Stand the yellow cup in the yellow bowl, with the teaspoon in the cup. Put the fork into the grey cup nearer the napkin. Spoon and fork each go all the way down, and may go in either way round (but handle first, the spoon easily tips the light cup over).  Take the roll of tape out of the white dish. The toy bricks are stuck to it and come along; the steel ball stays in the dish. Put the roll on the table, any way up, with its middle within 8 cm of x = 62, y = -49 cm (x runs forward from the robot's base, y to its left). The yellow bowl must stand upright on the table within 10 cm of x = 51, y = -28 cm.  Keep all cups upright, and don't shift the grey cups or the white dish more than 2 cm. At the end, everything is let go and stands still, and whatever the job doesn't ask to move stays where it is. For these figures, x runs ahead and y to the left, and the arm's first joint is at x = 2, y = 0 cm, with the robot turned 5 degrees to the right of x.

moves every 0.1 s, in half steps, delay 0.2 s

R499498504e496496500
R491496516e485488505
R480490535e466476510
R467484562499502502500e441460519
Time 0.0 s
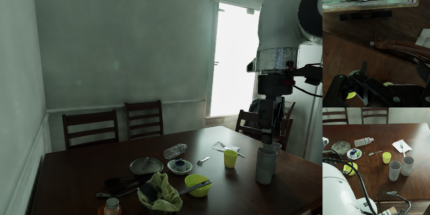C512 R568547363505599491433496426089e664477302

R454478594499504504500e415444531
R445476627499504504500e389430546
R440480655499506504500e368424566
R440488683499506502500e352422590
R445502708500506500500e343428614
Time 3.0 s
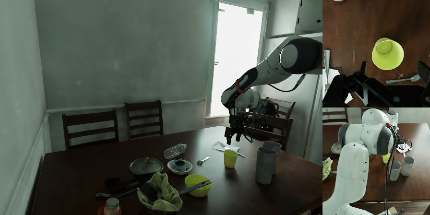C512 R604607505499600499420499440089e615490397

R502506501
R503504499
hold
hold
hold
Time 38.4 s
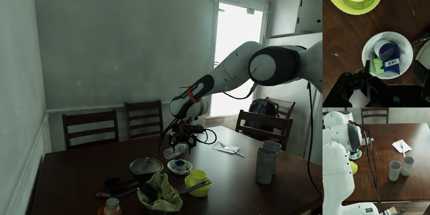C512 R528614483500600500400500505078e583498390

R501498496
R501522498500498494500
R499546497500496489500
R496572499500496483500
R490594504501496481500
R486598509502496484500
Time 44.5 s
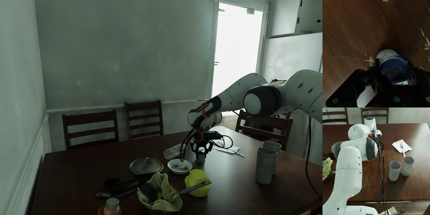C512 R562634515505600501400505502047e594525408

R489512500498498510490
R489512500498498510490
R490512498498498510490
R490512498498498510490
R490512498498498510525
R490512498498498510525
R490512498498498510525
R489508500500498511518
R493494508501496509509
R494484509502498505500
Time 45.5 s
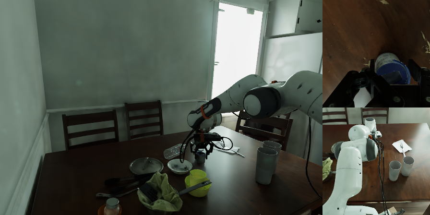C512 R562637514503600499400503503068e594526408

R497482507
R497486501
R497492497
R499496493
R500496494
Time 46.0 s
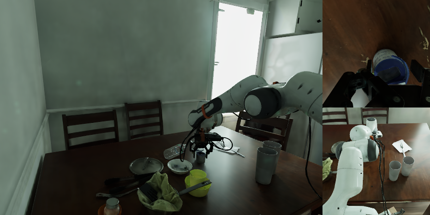C512 R561636516500600500400500502072e595526409

R502496494
R502470494
R503444493
R506402491
R508370486
R530374488497496497500
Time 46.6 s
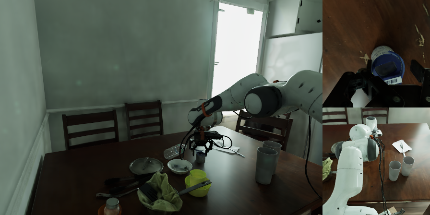C512 R560632517499600502400499501072e595524408

R553390491497492497500
R582436500500488496495
R601474506500484496495
R610500511501484496491
R607510519503482497500
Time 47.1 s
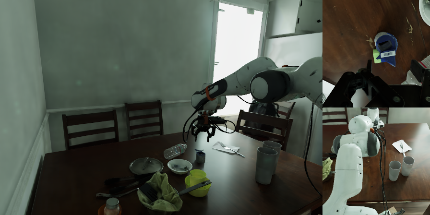C512 R564611520497600504400498497070e598512406

R599510522507482499494
R594506524506482500500
R587502524506482500495
R587500526508482501500
R586498528507482503494
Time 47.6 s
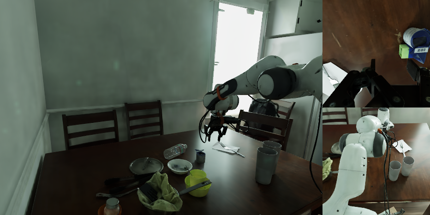C512 R584612525498600507401499486061e606510407

R584500527507480503500
R583502529507480503493
R584504531507482503500
R583506535509482504495
R581506539509482504500
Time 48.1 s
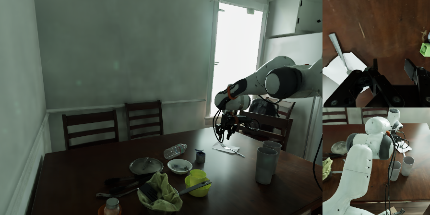C512 R601611531496599512403499474052e614510409

R582512543509482504495
R583518546509482504500
R579534551511482504495
R574546551511482504500
R551544544509486504500
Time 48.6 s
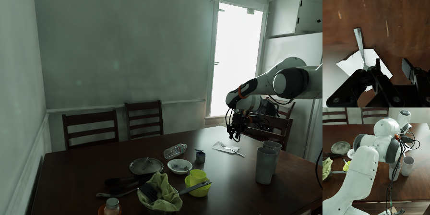C512 R618610535493599515407499463045e622512410

R538550539507488503500
R528550537507490503500
R523548535508492501500
R522544532508492501500
R519540529506494500500
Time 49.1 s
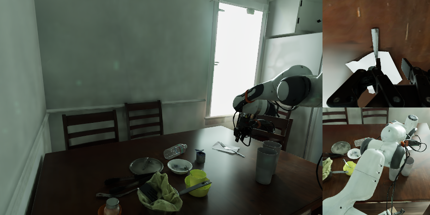C512 R628616539490598518411499455043e628519413

R516536526506496502500
R514532525506496502500
R513532522506498502500
R513530522506498502500
R511532522
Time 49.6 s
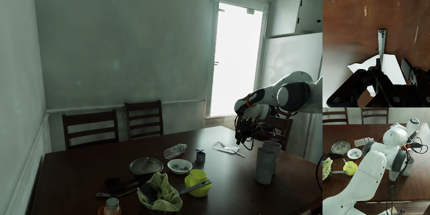C512 R631621541489598519412499452043e630524414

R510528519504498501500
R508524518
R506518517
R505516515
R503514514
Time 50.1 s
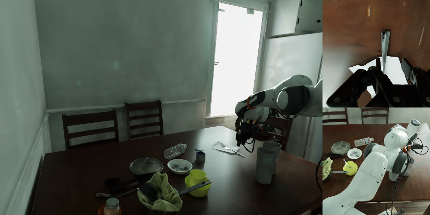C512 R632624542488597520413500451043e631528414

R504514512
R503512510
R503506508
R502500505
R499496502
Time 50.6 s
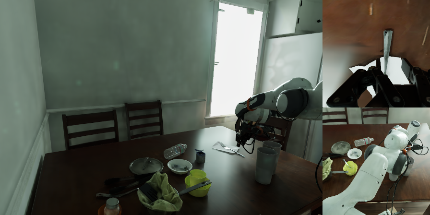C512 R633626543488597521413500451043e631530415

R498496499
R497496497
R498498495
R498500495
R500500496
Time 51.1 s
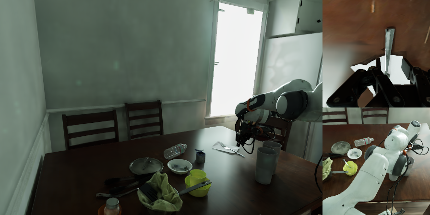C512 R633626545488597522413500451043e631532415

R500500496
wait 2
R500520496
R500540494
R500560494500502500495
R501572496501502498495
R503568503
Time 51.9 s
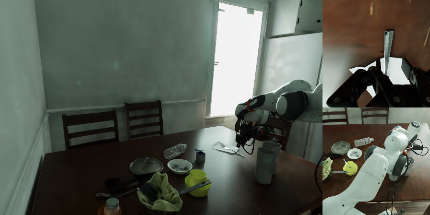C512 R633628543488597520413499451043e631533415

R504560512507502499500
R502544518507502499500
R501534520507502499500
R500524522509502499500
R501520520507502499500
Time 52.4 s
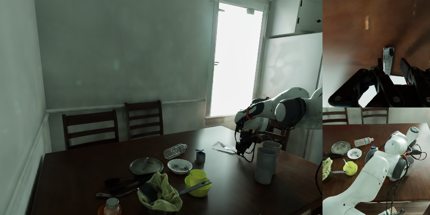C512 R633640541487598518413498451038e632539415

R500516517507500499462
R499516514507500499462
R498516510505500498465
R499518508505500498475
R497518507505500498484
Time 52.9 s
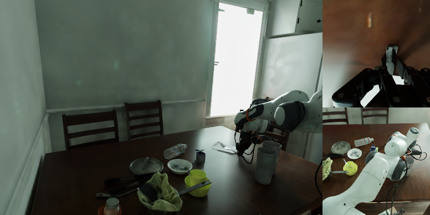C512 R633641542487597519413498451021e632542415

R497518507505500498484
R497518507504500500484
R499518504
R499518504
R499518502
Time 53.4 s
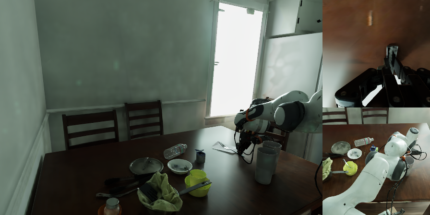C512 R633640543488597520413499451016e631542415

R499518502
R499492502
R499464502
R501418496500498496490
R506372491499496493490
R511334477492490482490
R513364467490490483490
R523362449484486476490
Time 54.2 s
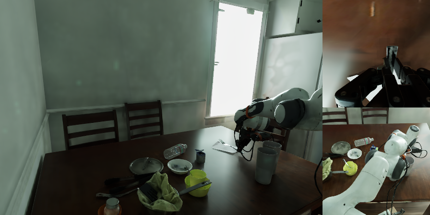C512 R633633545488597523413501450016e631538415

R530364435479482466490
R540354426476476458490
R542338422475474454490
R533376433479482466490
R536374432480482464490
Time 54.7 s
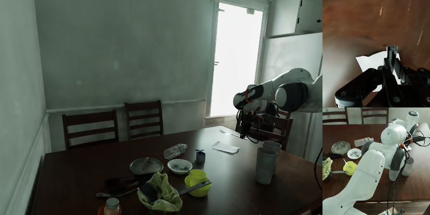C512 R634608542501599516421510439016e628522413

R543370429479478461490
R550354428477476454490
R547338424477474454490
R537374439484482465490
R537374439484482465490
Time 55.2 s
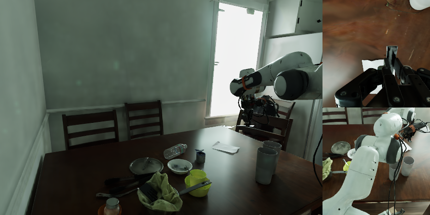C512 R638586534522597507436520426016e623511410

R544386433481480462490
R550384428478476457490
R548392422479474455490
R547400420480474453490
R547418413477474454490
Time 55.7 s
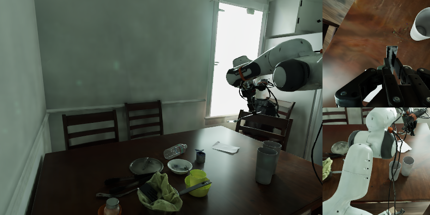C512 R643566528543590503454525415016e618502405

R550430408477474454490
R550446406477474454490
R550456406479472455490
R550466408480470458490
R549476410480468458490
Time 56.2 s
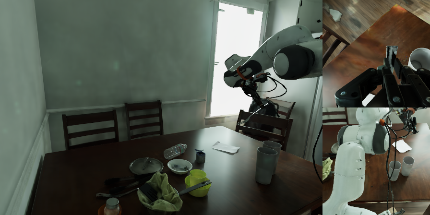C512 R649554518567574502477523405016e612492398

R549480410481468460490
R546484413483468461490
R535484428489476474490
R529486432490478477490
R529482438493480480490
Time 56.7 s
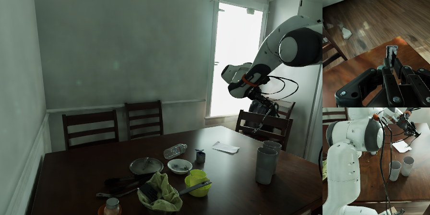C512 R655553508584554507501512401016e609483389

R527482442495480481490
R524484449498484484490
R521484452499486487490
R519484458500488489490
R518484460502488490490
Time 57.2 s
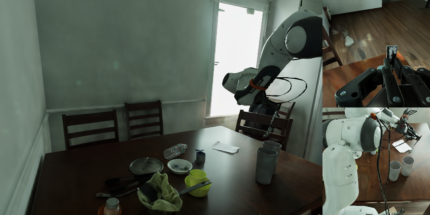C512 R659552501590542512513503401016e609478383

R519484462502488490490
R519484462502488490490
R515484467502490494490
R513486473505492498490
R510484476506494500490
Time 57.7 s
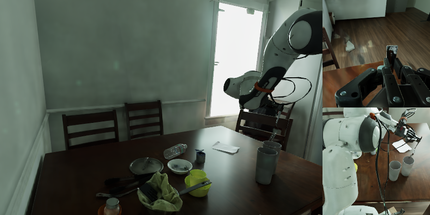C512 R661552498592535516518497402016e609476380

R510484480508496501490
R509484482507496503490
R509484482507496503490
R509486482506498502490
R507490483
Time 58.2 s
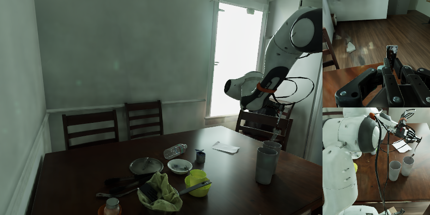C512 R661552497592534518520497402016e609474379

R503496488
R500500496
hold
R499504504
R500502506
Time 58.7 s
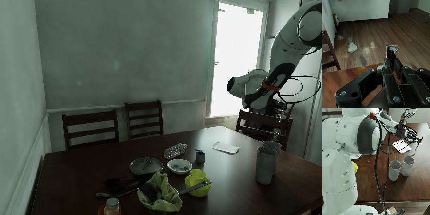C512 R662550494592535520521500402016e611472375

R500502504
R502502505
R502502505
R502502505
R502502505
R500502506
R500500506
R500498506
R500498506
R500496504
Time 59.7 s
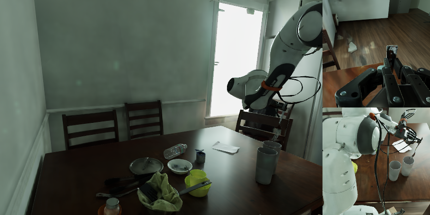C512 R662551494592534519521499402016e611472376

hold
hold
hold
hold
hold
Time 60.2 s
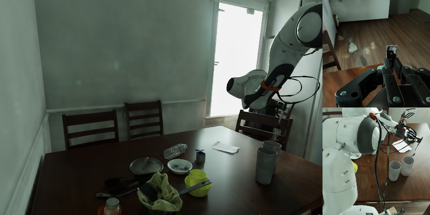C512 R662550495592534520521500402016e610473377

R499524497
R499546497
R496570499
R494586500
R494594500
R492596499
R492594499
R491592501
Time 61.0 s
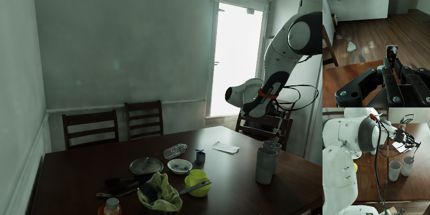C512 R662563495592533519520499402016e608477381

R491590501
R490588503
R490588504
R489586506
R491578507
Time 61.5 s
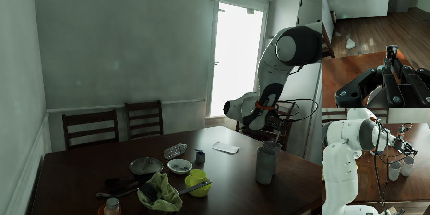C512 R661579494592533518520498402016e605483388

R491570507
R493556508
R493544508
R495526507
R496514505
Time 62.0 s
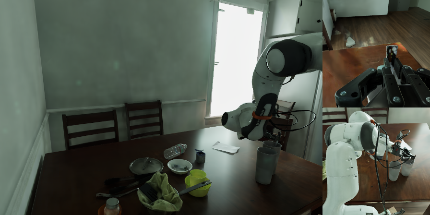C512 R660592494593533519520498402016e602489393

R496508505503498503525
R495506502502498505525
R495506502502498505524
R497504501501498503516
R498502499501500503506
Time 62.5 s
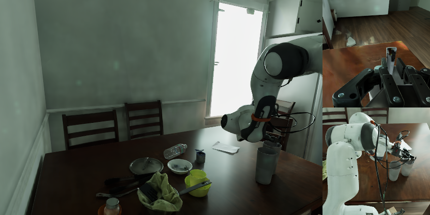C512 R660595495592533519521499402029e602491395

hold
hold
hold
R499496497
R499496497
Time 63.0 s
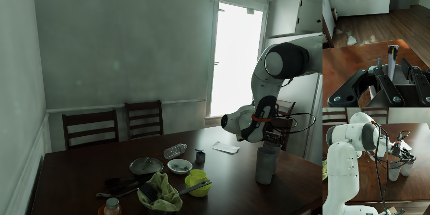C512 R660595495592534520521500402040e602491395

R499496497
R501498498
R481486493
R462474487
R443458481
R432444475
R432422466497504497529
R434406461494504498529
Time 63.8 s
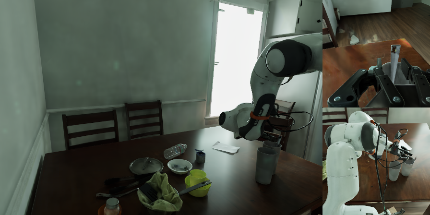C512 R654592496591535522523502403040e602489393

R452408459493504497540
R466414461492504499537
R485446462492506499528
R497474464492506499518
R503496467492506499509
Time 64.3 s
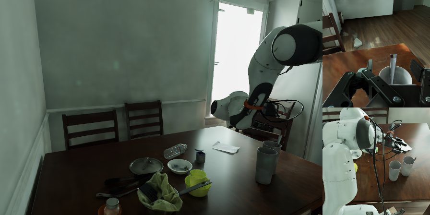C512 R643576496591534524524504403075e601482386

R501506470490506498500
R502508473490506498500
R501504475492506499500
R499502480494504498500
R496500488
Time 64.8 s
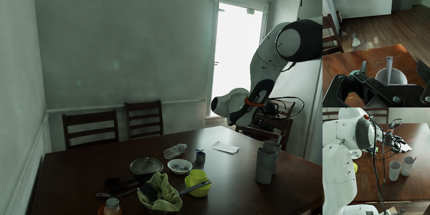C512 R644574493591534522522502403089e601480384

R499498493
hold
R504496501
R504498501
hold
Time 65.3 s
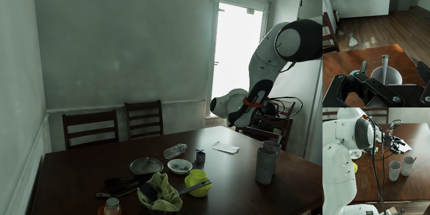C512 R643574491592534520521500402089e601480383

hold
hold
hold
hold
hold
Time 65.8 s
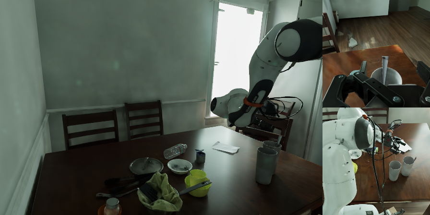C512 R643574491592534520521500402089e601480383

hold
hold
hold
hold
hold
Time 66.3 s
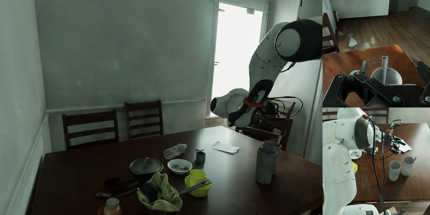C512 R643574491592534520521500402089e601480383

hold
hold
hold
hold
hold
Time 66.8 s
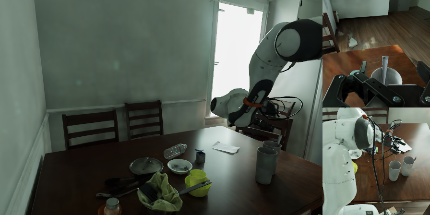C512 R643574491592534520521500402089e601480383

done
